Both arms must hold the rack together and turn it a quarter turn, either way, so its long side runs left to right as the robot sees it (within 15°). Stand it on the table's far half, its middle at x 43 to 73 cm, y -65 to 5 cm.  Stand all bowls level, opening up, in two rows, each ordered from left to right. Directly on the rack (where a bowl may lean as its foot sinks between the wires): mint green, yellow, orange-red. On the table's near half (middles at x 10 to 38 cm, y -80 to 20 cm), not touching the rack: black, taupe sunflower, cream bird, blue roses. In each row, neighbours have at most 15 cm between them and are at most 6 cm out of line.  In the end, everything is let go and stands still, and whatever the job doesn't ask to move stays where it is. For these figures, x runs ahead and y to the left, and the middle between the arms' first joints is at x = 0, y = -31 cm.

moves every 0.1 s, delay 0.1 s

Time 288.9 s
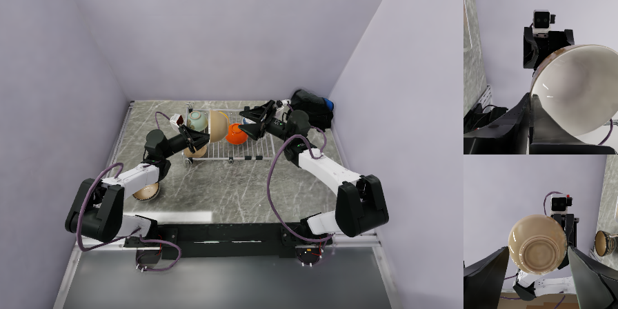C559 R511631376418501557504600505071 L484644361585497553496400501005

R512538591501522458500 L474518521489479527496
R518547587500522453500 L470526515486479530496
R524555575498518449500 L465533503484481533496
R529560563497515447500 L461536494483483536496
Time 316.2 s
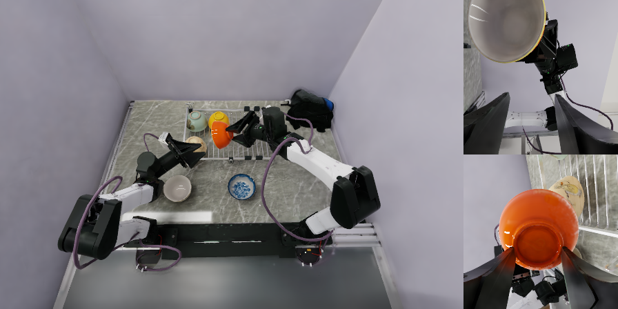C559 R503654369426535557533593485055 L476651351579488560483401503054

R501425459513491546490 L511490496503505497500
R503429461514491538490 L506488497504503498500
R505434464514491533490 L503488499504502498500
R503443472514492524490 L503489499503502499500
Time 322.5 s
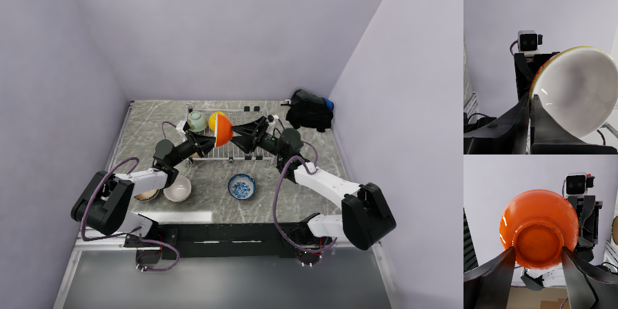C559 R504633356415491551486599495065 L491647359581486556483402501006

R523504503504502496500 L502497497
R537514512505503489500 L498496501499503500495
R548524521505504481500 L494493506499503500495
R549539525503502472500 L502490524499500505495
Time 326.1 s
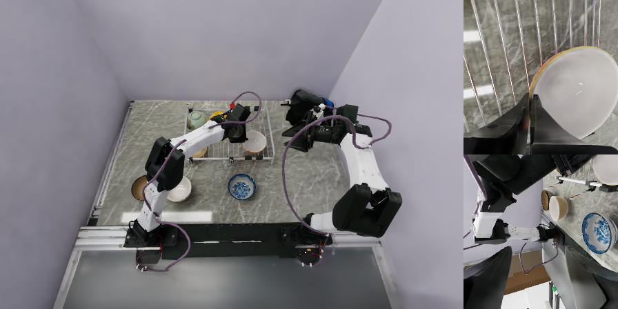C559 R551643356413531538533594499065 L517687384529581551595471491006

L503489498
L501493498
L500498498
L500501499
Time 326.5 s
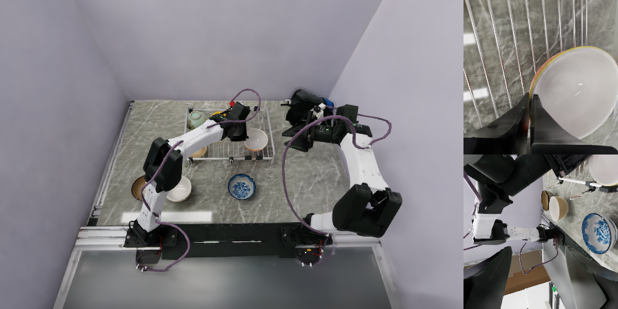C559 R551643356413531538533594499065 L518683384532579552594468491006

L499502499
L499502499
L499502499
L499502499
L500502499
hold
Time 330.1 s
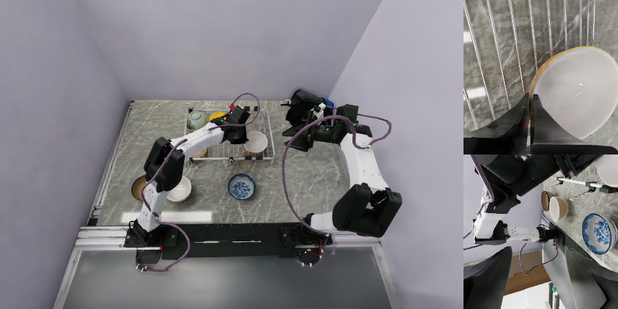C559 R551643357413531538533594499065 L518688384532579552594467492006

R500500500500500500521 L499500500500500500517
R500500500500500500516 L499500500500500500516
L498502498
L498502497
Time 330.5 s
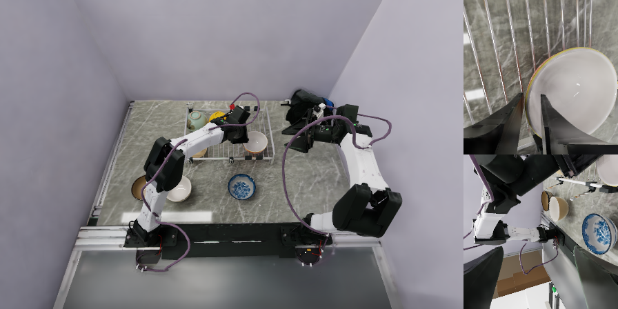C559 R551643357413531538533594499085 L519688384533579552594467492023

L497502498
L497502498
R493505507499499498500 L496492496
R487509514498497496500 L494482494
R472516527497496492500 L489463494498501501500
R462523539496496489500 L486442494
R449529546497498487500 L464442502493504498500
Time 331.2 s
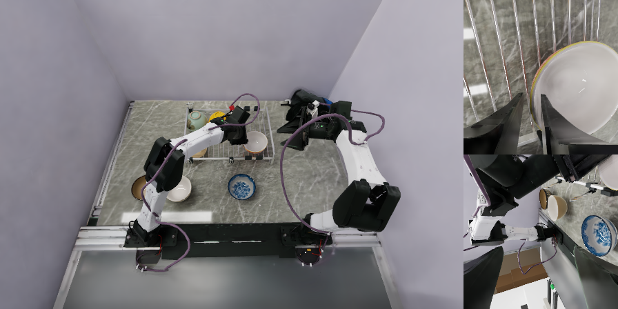C559 R544645361412536531537593499085 L517686382531582549595469492023

R442531550498500487500 L441452507487507496500
R435530549500503488500 L415470506481510494500
R432528549502505490500 L404483503477512491500
R429526544504507492500 L410484490478514484500
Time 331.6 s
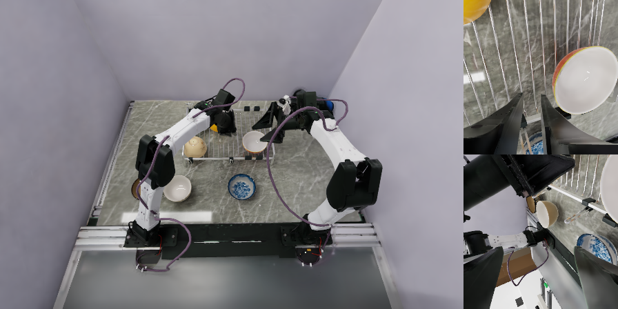C559 R526654371414546524547588499085 L501678388534585539593464496023

R427524540505508494500 L421479480479516478500
R425524534506508496500 L428473474484516470500
R423524530507509499500 L429471471487514466500
R424529524507509501500 L429469471492510461500
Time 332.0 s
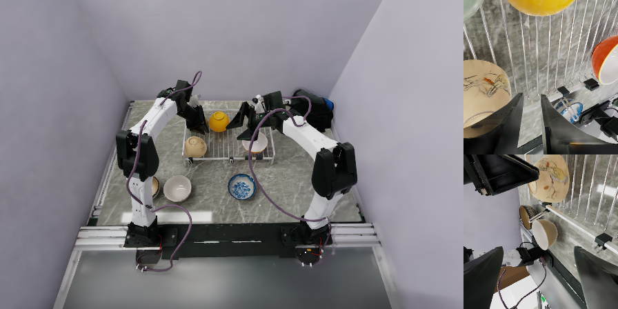C559 R502662378417551524552585500085 L472678390551584519585448502023

R425532520507509502500 L430467472497507458500
R440536517506509503500 L433470475503502457500
R456538516506509503500 L434474478507499458500
R475530516506508503500 L451505481507500464500
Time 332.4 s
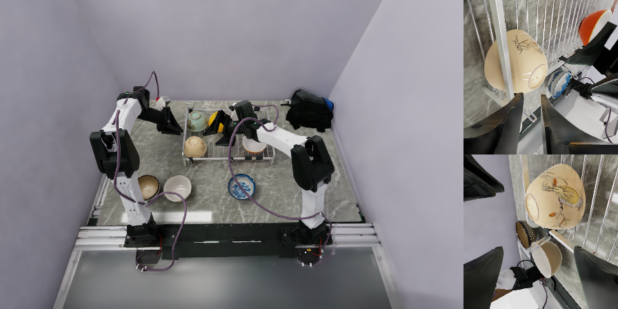C559 R477676378418551526553585500085 L442673386578560518560420506023

R488525515505507503500 L467532486506503471500
R497519511504506502500 L492550488503505475500
R499514507503505501500 L510552491503505477500
R501511505502504500500 L515533493504502480500
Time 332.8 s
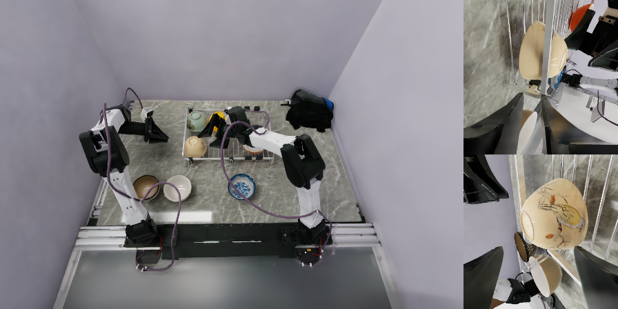C559 R474680381418548531551586501085 L432689382589542517541409507023

R501510505501503499500 L513516498507500484500
R502510504501503499500 L509501503508499488500
R502511504501503499500 L506494504507499491500
R502511503 L506492502505500493500
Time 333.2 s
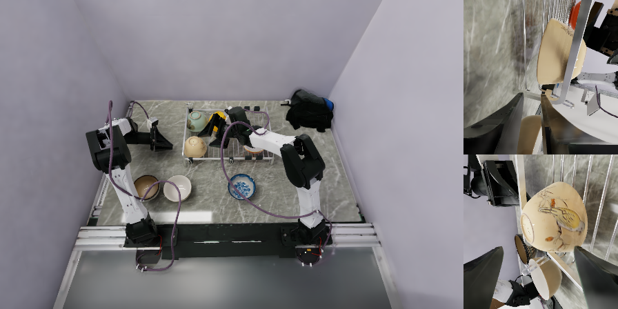C559 R474680381418547532550586502085 L434695381592534518534406505023

R501509502 L505493500503500493500
R501506501 L505493499502500493500
L505493499501500493500
L505493499500500494500
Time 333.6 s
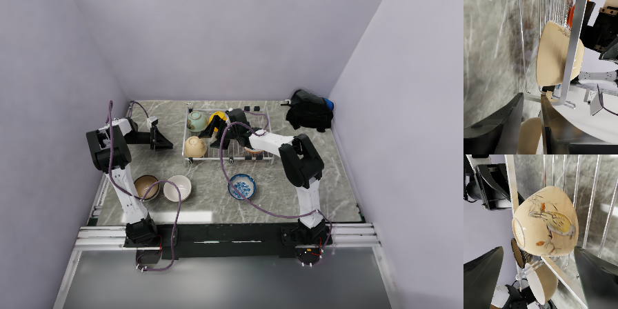C559 R475683382419548534551586501085 L434695382593532519532405501023

R500498499 L504494498499500496500
L503494499
L501496499
L500498500
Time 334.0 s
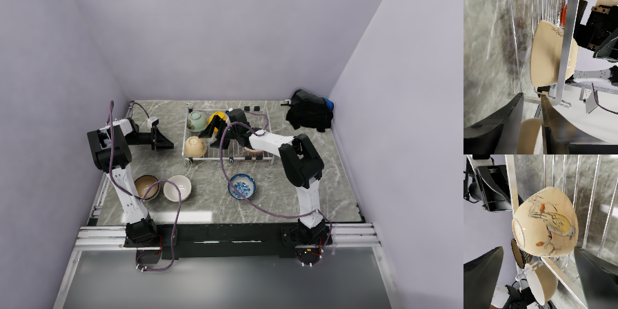C559 R475683382419548534551586501085 L436694382594528519528404501023

hold
hold
hold
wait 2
R500505501 L506499501500500501478
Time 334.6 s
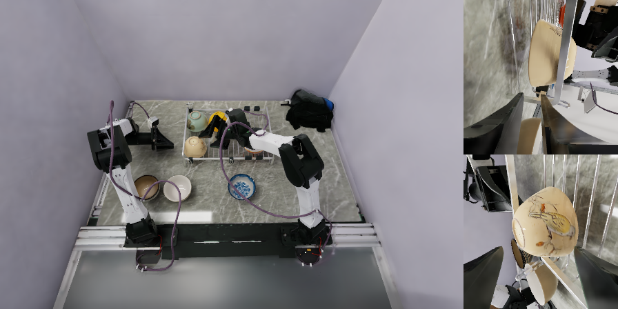C559 R475683382419548534551586501085 L436693382594527519527404502023

R499512503 L513498502500500501478
R499516503 L518498502501500501486
R499518503 L520495503
R498517502 L517491506504499501500
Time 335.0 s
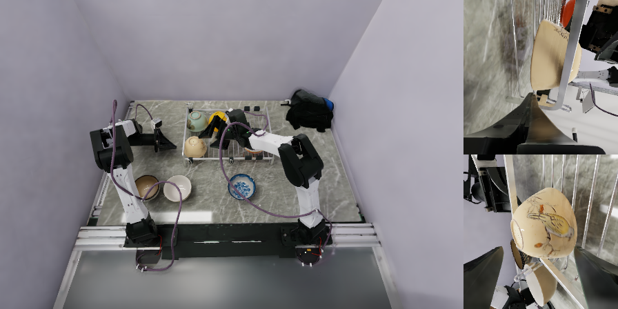C559 R475685382419548534551586501085 L441695380595528517527404504000

R497513502 L513489508505498501500
R495509502 L512490507504498501500
R494507502 L512491506503498501500
R494506502 L513491506503498500500
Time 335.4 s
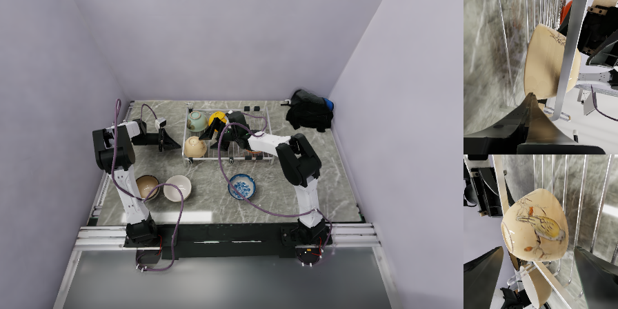C559 R475688382419548534551586501085 L445695381594528517528404504000

R495506501 L513492506503498500500
R496504501 L513492506504499500500
R496503502 L513491506504499500500
R497503502 L512491505504499500500
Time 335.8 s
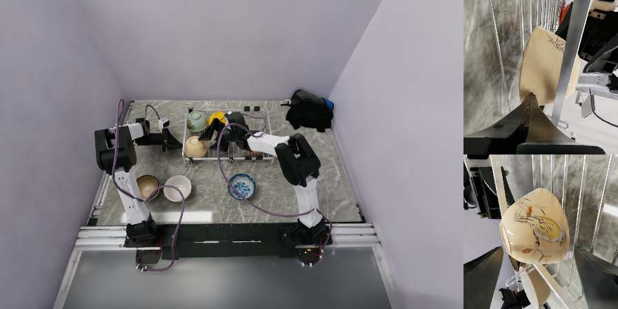C559 R474688382419548534551586501085 L449695382594529518528404505000

R497503502 L511491504504499500500
R498501502 L509491504504499500500
R498498502 L507492504504499501500
R500494501 L507492503504500501500
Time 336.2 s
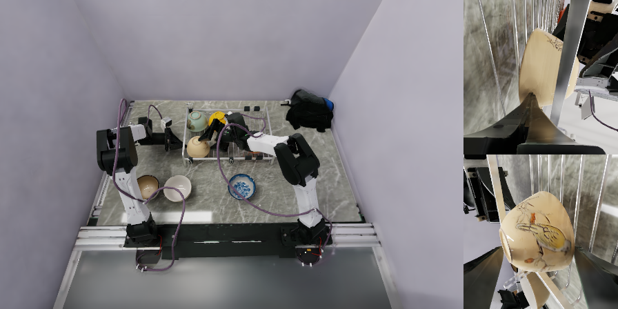C559 R474689382419548534551586501085 L451694382594528518528404505000

R502492501 L506492503504500501500
R502492501 L505493502504500501500
R502492502 L505493502504500501500
R502492501 L505493501504500501500
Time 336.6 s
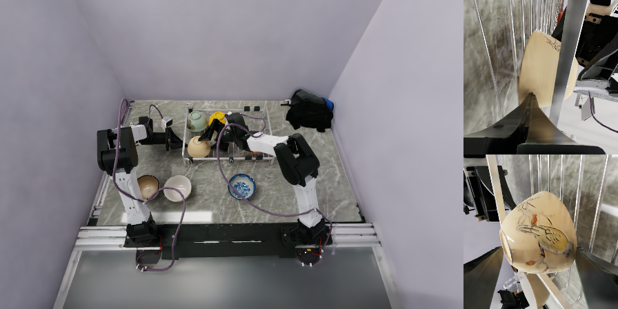C559 R474689382419548534551586501085 L452694383594528519528404505000

R501492501 L505493501503500501500
R501493501 L505493500503500501500
R501493502 L505493500503500501500
R501493502 L504494500503501501500
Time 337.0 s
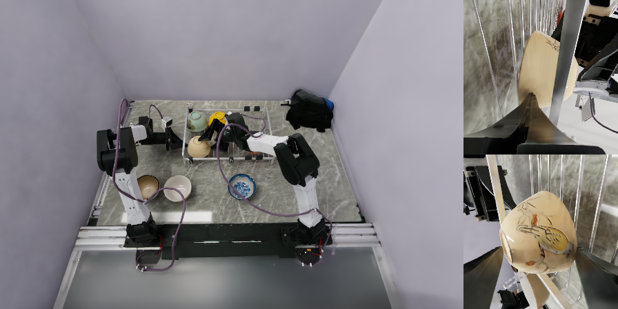C559 R474689382419548534551586501085 L452694383594528520528404504000

R501493501 L503496501
R500493500
R500493500
R500493500
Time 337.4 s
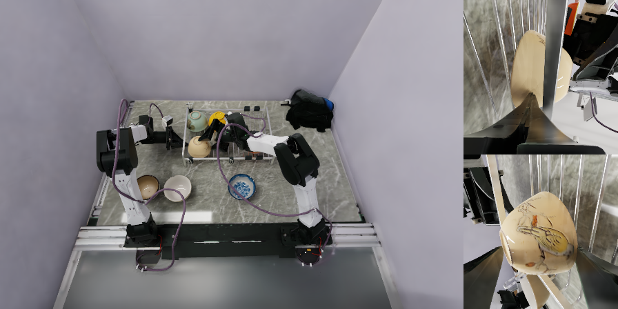C559 R474689382419549534552586500085 L453692382594528520528404502000

R500493500
R500493500
R500493500
R499494501
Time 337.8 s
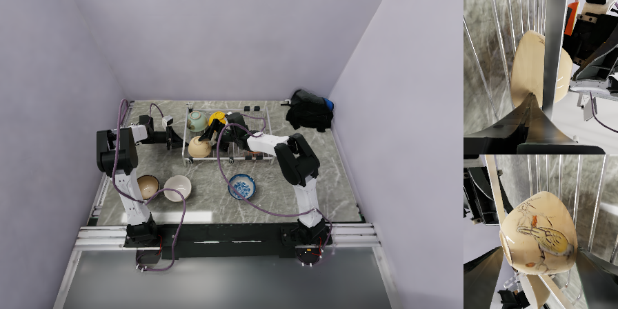C559 R474689382420550534552585499085 L453692382594528519528404502000

R499494501
R499494502 L498501501
R499494502 L498501501
R498494501 L498502501
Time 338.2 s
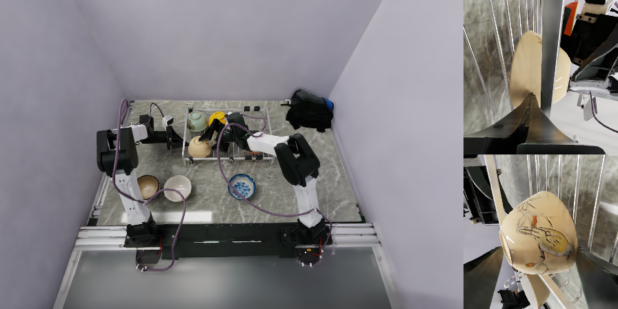C559 R474689382420550534552585499085 L453692383594528519528404502000

R499494501 L498502501
R499495501 L498502500
R499495501 L498502500
R499496501 L498502500
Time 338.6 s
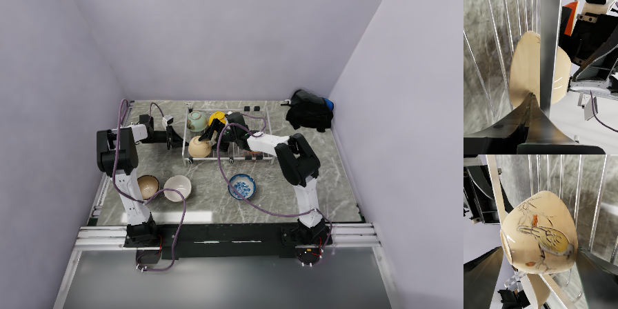C559 R474689382420549534552585500085 L453692383594528519528404501000

R499496501 L499502500
R499496501 L499502500
R499497501 L499502500
R499497501 L499502500
R499498501 L499502500
R499498501 L499502500
L500502500
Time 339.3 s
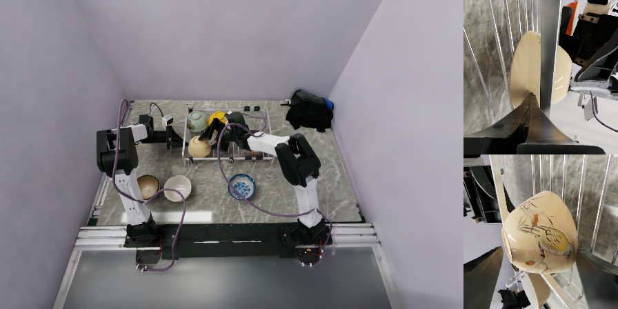C559 R474688382420549534552585501085 L453692383594528519528404501000

L500502500
R500501500 L497502500
R502502500 L494501500
R500503500 L491502500
R498505499 L491502500
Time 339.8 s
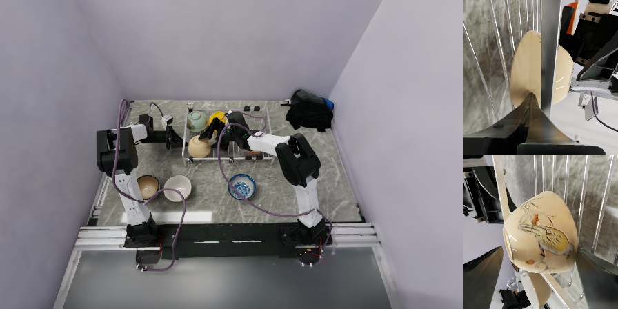C559 R474687383419547534551586502085 L453692383594528519528404501000

R497508499 L491502500
R497511498497500498500 L491500500
R498513498497501498500 L495499500
R499514498496501497500 L499498500
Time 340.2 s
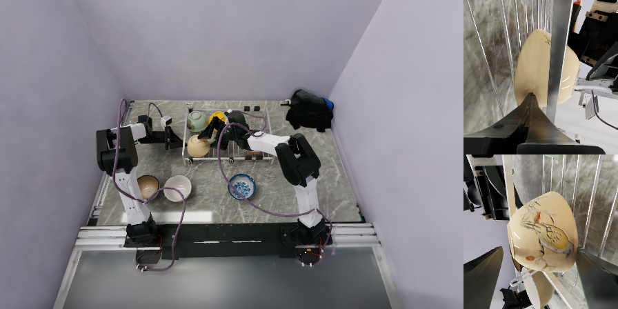C559 R473685383417544535549587504085 L451693383594528519529404501000

R500517497496501497500 L503498500
R501518497495501496500 L505498500
R501518498495501496500 L505498500
R501518497495501496500 L506498499
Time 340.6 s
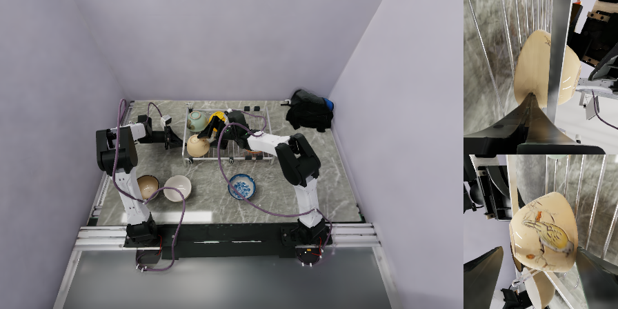C559 R473685384417544535548587505085 L451693384594528519529404500000

R502516497495501496500 L507498498
R502514497495501496500 L508497497
R504511498496501497500 L509497497
R505509498496501497500 L510496497
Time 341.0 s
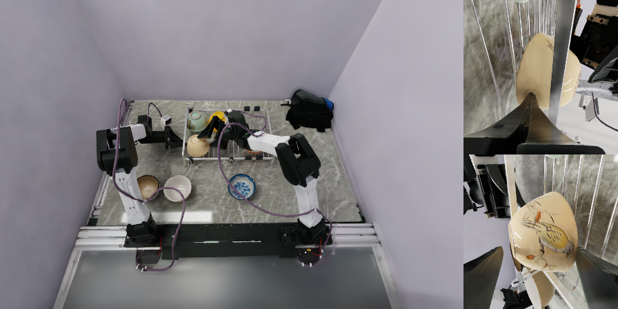C559 R473686383418545535549587504085 L451694384594528520528404501000

R504508499497501497500 L510495496
R504508499497501498500 L510495496
R503507498498501498500 L509495495
R502506499 L508494495
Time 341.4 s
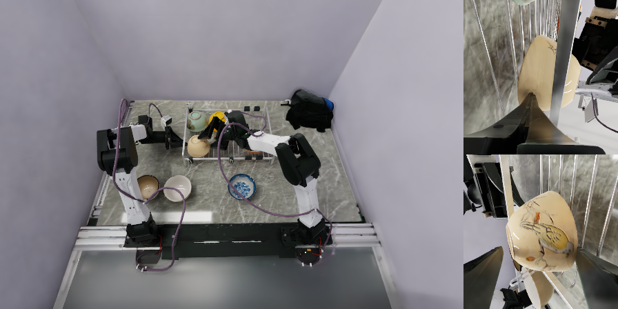C559 R474686383418546534550586503085 L451694384594528521528404502000

R502506499 L508494495
R502506499 L509494495
R502505499 L508494495
R502504499 L507495496
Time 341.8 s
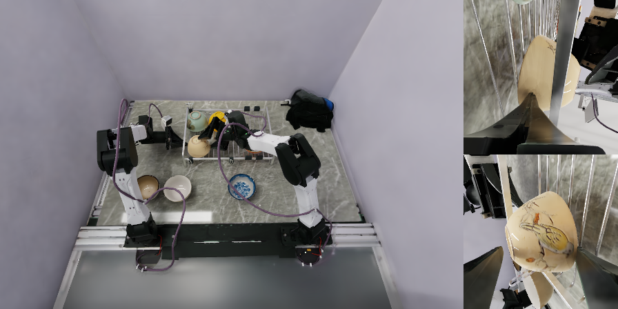C559 R474687383419548534551586501086 L452694384594528520528404502000

R501503499 L504496498
L501497500
R499501498 L500498500
R499500498 L500498500
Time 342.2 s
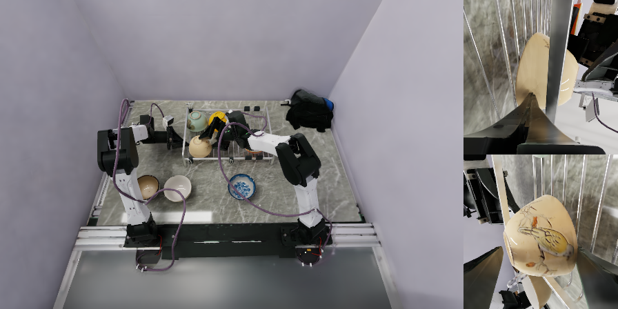C559 R475688383420549535552585500086 L453693383594529519529404502000

R499501498 L500498500
L500498500
L499498500
R498499499 L499498500
R498498500 L499498500
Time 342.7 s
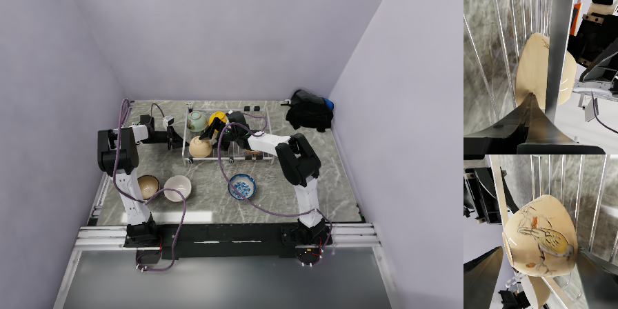C559 R475688383420549535552585500086 L454693383594529519529404502000

R498498500 L499498500
R498498499 L499498500
R498498500
R499499500
R499499500
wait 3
R499499500500499500464
R499499500500499500464
R498498499500499501472
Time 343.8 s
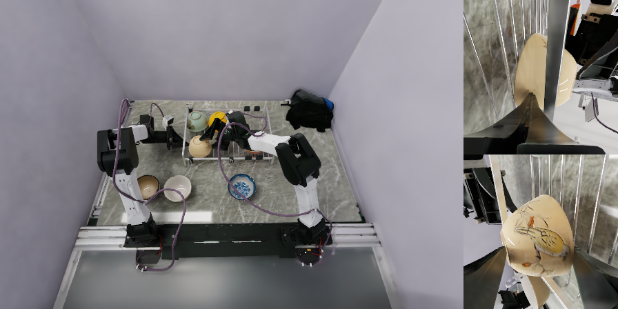C559 R475688383420549535552585500073 L453693383594528520529404502000

R498498500500500501478
R498498500500500501478
R498498500500500501478
R498498500
R498498500
R499498500 L496502500
R499498500 L490503500
R504492501 L480503500500500501500
R510486503500501500490 L470504501
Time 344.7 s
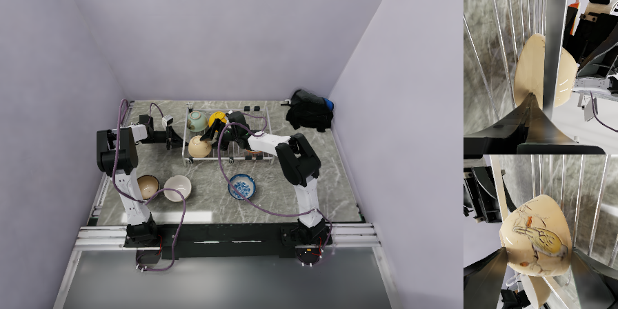C559 R475688383419548534551586500073 L453692383594528519528404502000

R516468503 L459502501
R522451502501502498490 L450501499499498503500
R525432494507498497490 L453493496499499506500
R527418487515493497490 L462484492498500509500
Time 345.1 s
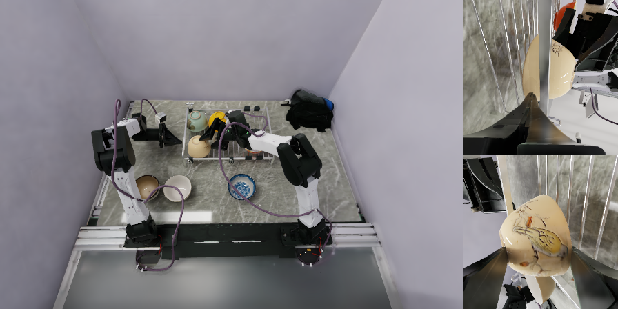C559 R475681381418548532550586500073 L442688384594528521529404500000

R528431482529485496490 L477477488498504511500
R529454480539479494490 L485474484497505514500
R529482482546476491490 L496468480498507515500
R530503483550476489490 L503461477500509516500
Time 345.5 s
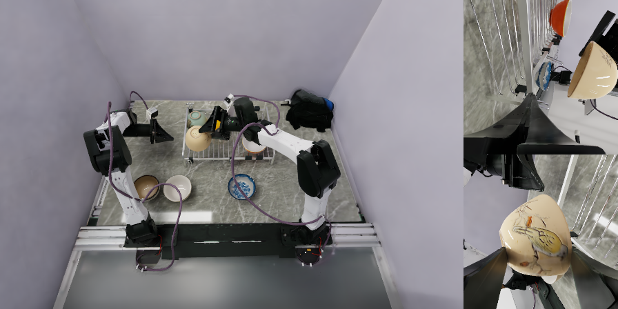C559 R478658374411535529544582537073 L438679382593533518534406500000

R529509486553477490490 L513457475502511516500
R528503489557477493490 L519459473503512515500
R526492492561478496490 L523465470502512514500
R524486494564478499490 L522470470501511514500
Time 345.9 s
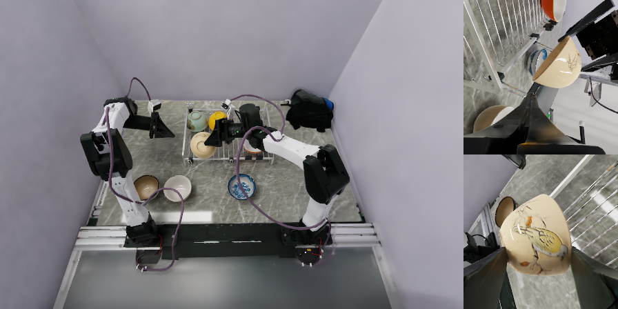C559 R481662368407531521536558573073 L445666376591540511541409493000

R523485494565480500490 L522473471502511515500
R523487493565482500490 L522473471503511515500
R523489493565484501490 L522479476502510515500
R523488493565485502490 L521486481502508515500
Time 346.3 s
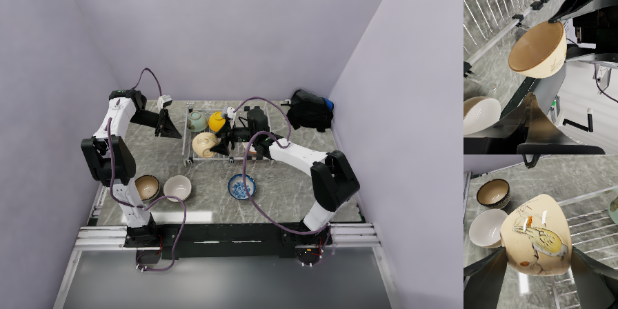C559 R485658362402517511511502599073 L457654366588547499546413482000

R522486492566487504490 L518494488501506515500
R522485491566488505490 L515500493501505514500
R522485487566490506490 L511502500502503513500
R522484485566491507490 L509504504503501512500
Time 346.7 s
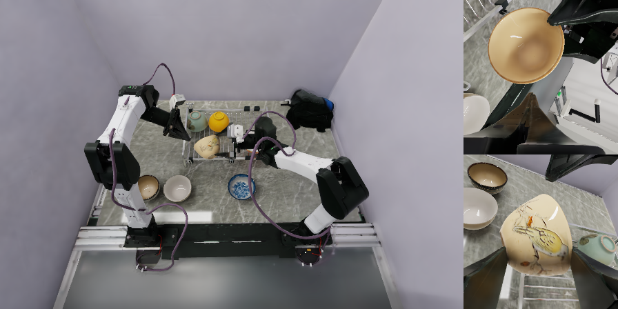C559 R487655356400508501497455589073 L465651361585552492550416478000

R521485486561493508490 L501505507503499511500
R521486488556495508490 L496506509504498509500
R519490493546499507490 L491505511504498508500
R517494496537501505490 L490504511505498507500
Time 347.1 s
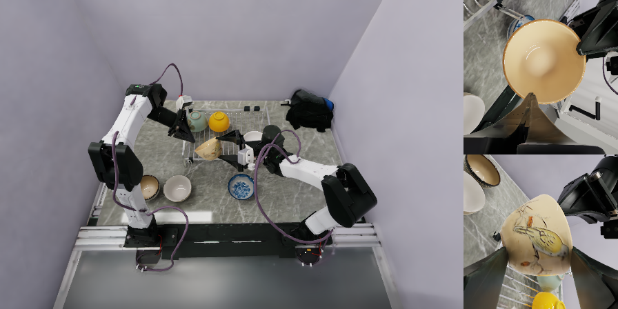C559 R491649347401500487494412548073 L469651359582556489553418478000

R514498502524504503490 L490504511505498507500
R512502507515506501490 L490505510505498507500
R511506511508507499490 L491505509504498506500
R511509512504508498490 L493504507503498505500
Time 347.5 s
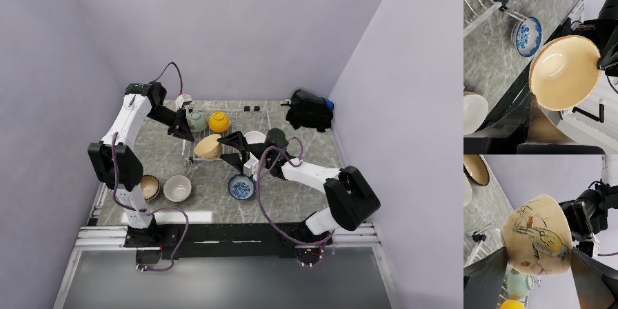C559 R492646345401497483498404529073 L468651360580559491556420476000

R511510513502508498490 L495503505501499503500
R511511513500509498490 L497502503
R510510513499508498490 L498501502
R506508510499507498490 L499502500
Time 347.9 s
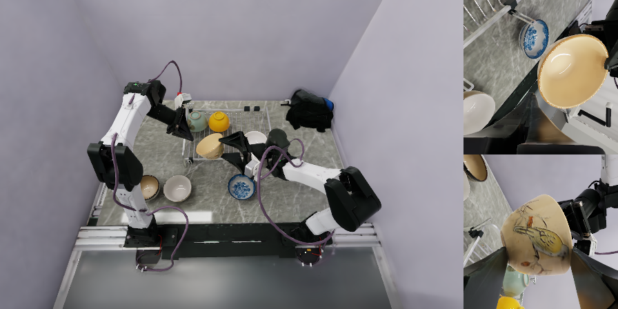C559 R494648346401498486498404527073 L467651362578562493558423474000

R502505507499505498490 L499502500
R501504504499503499490 L500502500
R500503501 L500502499
R499502499 L501502500
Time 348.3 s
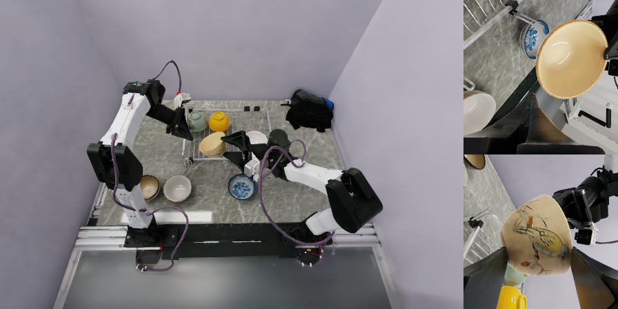C559 R495648348400499491498404527073 L467651362578562493558423474000

L501502500
L501502500
L501502500
hold
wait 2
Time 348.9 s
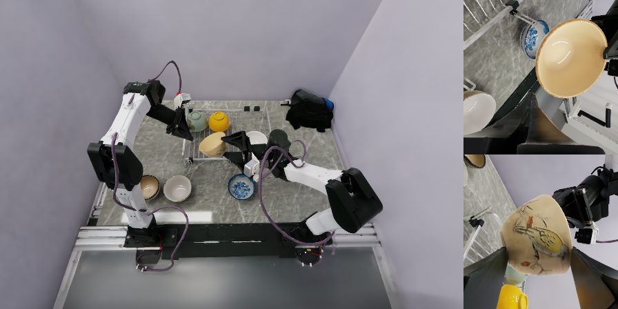C559 R495649348400499492498404527073 L467652362578562493558423475000

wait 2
L501500499500500499540
L501500499500500499540
L501500499500500499540
L500500499499500499517
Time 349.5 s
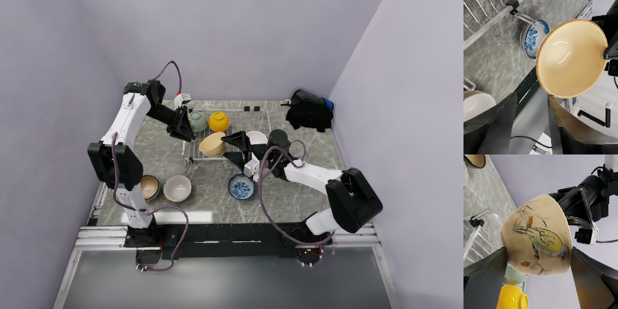C559 R495649348400499492498404528073 L467652362578562493558423475042

L500499499500500499512
L500499499500500499506
hold
hold
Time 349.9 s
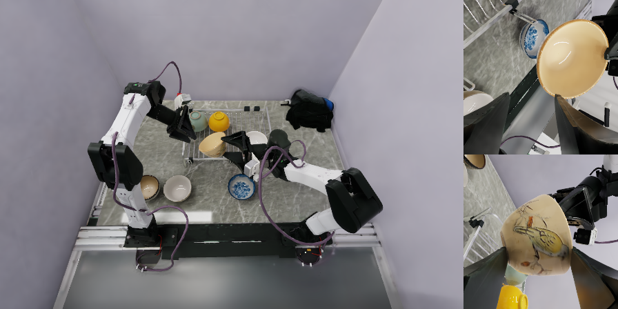C559 R495649348400499491498404527073 L467652362579561492558422476054

hold
L507501501501500502500
L514504501502501504500
L520508501502501505500
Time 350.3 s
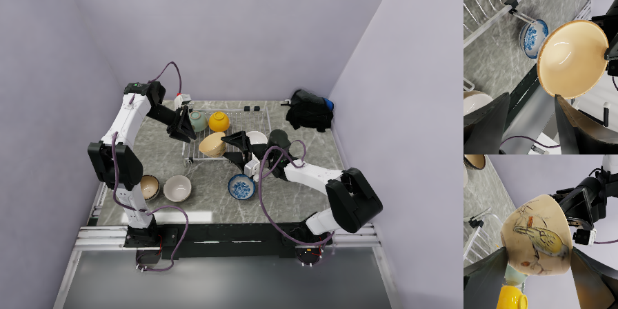C559 R495648348400499491499404527073 L467652362579561493558422476054

L524511501503501506500
L523513501503501506500
L520513502504500506500
L515510503505499505500
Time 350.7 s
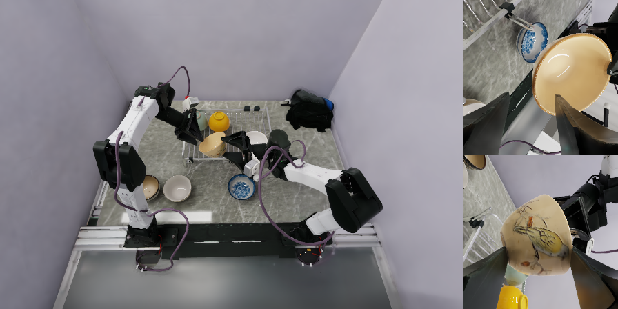C559 R495649348400499491498404527073 L474656361578562490558422476054

L512508502505499504500
L507503502506499504500
L504498502506499504500
L502496501506499504500
